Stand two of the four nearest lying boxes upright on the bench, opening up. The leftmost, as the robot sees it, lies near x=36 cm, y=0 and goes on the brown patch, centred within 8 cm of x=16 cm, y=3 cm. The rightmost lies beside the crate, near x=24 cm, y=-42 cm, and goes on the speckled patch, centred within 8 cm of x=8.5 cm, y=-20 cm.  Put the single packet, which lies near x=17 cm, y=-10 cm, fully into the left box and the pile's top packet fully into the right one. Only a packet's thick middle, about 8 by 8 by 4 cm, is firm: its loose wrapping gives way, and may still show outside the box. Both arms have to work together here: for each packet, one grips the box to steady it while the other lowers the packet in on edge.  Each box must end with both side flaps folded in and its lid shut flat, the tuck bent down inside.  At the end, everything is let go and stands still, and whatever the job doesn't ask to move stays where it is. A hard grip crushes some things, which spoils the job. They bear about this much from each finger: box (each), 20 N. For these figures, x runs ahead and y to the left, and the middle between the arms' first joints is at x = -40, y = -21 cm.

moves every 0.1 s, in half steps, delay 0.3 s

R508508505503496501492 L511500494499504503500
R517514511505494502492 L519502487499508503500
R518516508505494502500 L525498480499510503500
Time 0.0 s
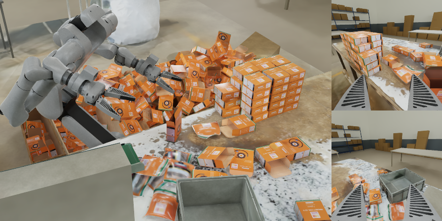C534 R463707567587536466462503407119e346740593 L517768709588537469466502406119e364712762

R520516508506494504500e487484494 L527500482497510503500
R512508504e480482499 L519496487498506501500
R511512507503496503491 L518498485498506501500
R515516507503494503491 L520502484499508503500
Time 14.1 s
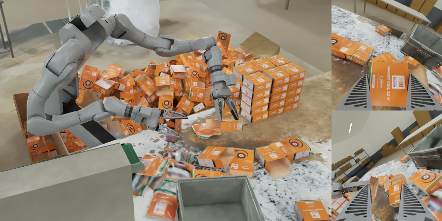C534 R520763611595522480470559425081e354754617 L574771632520564426421465449106e500718750

L456478450484496514500
L454476449484496514500
L446478445485498516500
L447480449485500516500e491514493
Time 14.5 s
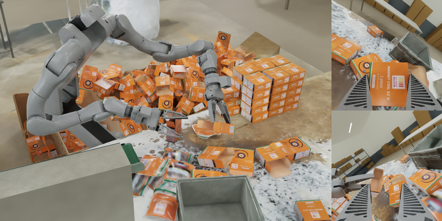C534 R520763611595522480470559425081e354754617 L564766621515556419428450452106e497725748

L464488466490500512500e501494508
L489490483494496507500
L486488480494498507500
L478486476493500509500e503496503
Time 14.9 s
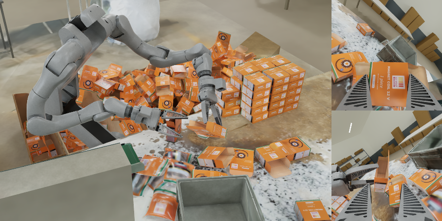C534 R520763611595522480470559425081e354754617 L554762611510549413434438458106e494731744

L484486480492500507500e505488509
L498490490497498503500
L494488489497498503500
L492490490
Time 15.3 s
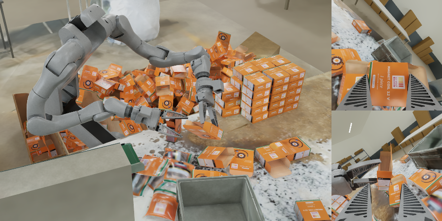C534 R520763611595522480470559425081e354754617 L549760606507545411439431460106e494731745

L492492490497500503500e505490509
L492492490495500504500e506486511
L502490495
L497488492496500501500
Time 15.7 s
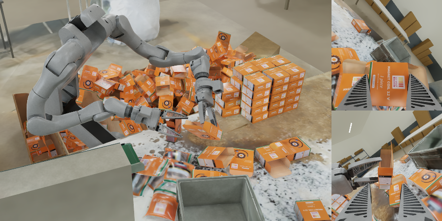C534 R520763611595522480470559425081e354754617 L547759604507544410442429461106e494730745

L495490493
L498492494
L499494496
L499494496
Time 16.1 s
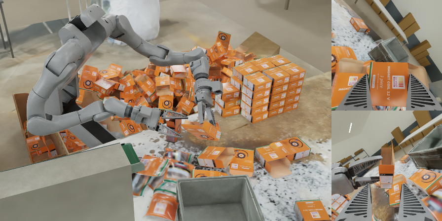C534 R520763611595522480470559425081e354754617 L547758603506542410443427462106e495729746

L499494496
L499494498
L499494498
L499496498
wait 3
R512502498502502499496
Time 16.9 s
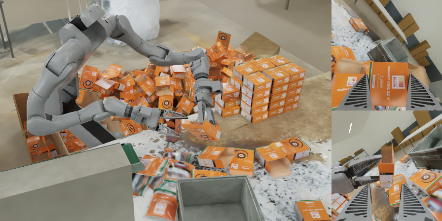C534 R520763611595522480470559425081e355754617 L547758603506541409443427463106e495729746

R524504496
R531504491
R527506492
R518506498
R516506498501500502495
R520508497501500502495
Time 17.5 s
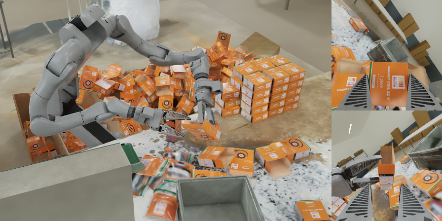C534 R524763610595522479470560426077e358756618 L547758603506541409443427463106e495729746

R520508497
R519506499
R517506500
R515506499
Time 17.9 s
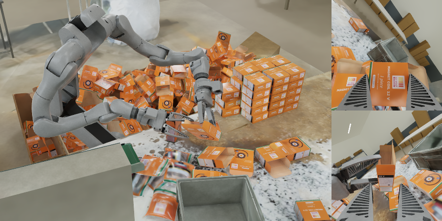C534 R527764609595522478469559426072e362757618 L547757603506541409443427463106e495729746

R515506499502500499496
R515504499
R513502500
R513502500
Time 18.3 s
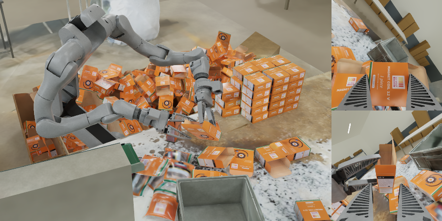C534 R530764608595522478469560426071e364758618 L547757603506541409443427463106e495729746

R511504500
R511504500
R509502501
R507502502
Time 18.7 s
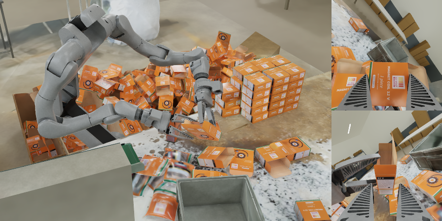C534 R532765608595522478469560426068e366759618 L547757603506541409443427463106e495729746

R507504502
R507506502
R507504502
R509504501
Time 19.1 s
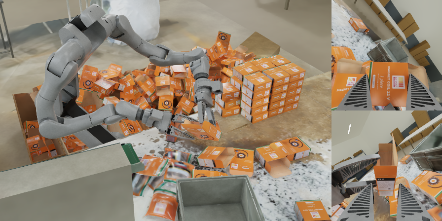C534 R533765607595522478469560426068e367759618 L547757603506541409443427463106e495729746

R509504501
R509504501
R507504502
R507504502
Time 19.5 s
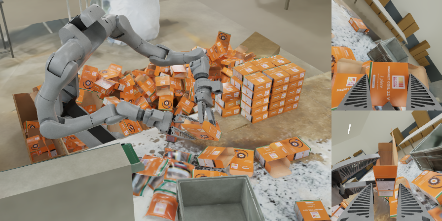C534 R534765607595522478469560426068e368760618 L547757603506541409443427463106e495729746

R507504502
R507504502
R507504502
R505504502501498502495
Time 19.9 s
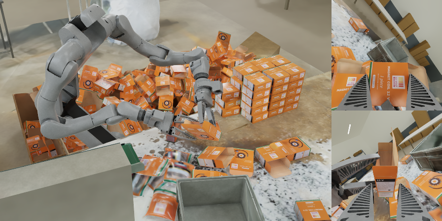C534 R535765607595522478469560426068e369760618 L547757603506541409443427463106e495729746

R503504503501498502495
R503502501500500500495
R504500499500500500495
R502500499500500500495
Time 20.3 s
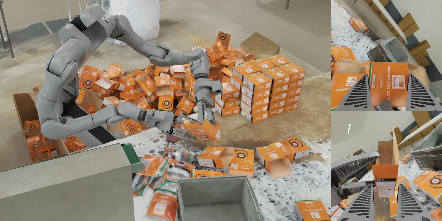C534 R536766607595522479469560426064e370760618 L547757603506541409443427463106e495729746

R502500499500500500495
R500500500500500500495
hold
hold
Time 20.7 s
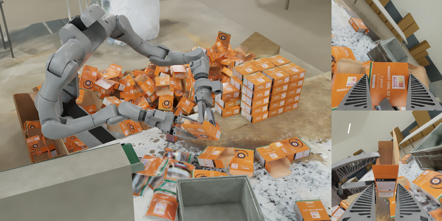C534 R536766607595522479469560426056e370760618 L547757603506541409443427463106e495729746

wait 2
R500502500500500500495
R500502500500500500495
R500500500500500500495
R500500500500500500507
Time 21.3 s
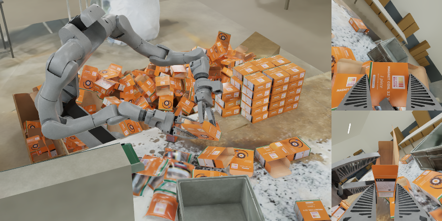C534 R536766607595522479469560426052e370760618 L547757603506541409443427463106e495729746

hold
hold
hold
hold
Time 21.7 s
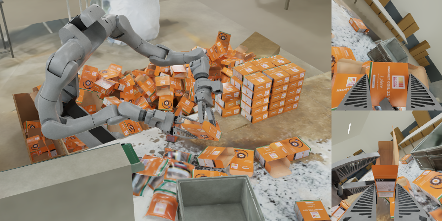C534 R536766607595522479469560426051e370760618 L547757603506541409443427463106e495729746

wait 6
L498500501500500500514
L498500501500500500514
L501502502500500500509
L503504501
L503504501
L503504501
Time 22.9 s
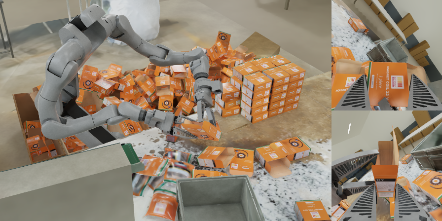C534 R536766607595522479469560426051e370760618 L546757602506541409443426463118e495729746

L500490528
L497476556
L510490569511502494500
L523510568521506488500
L538520552526512484495e545416511
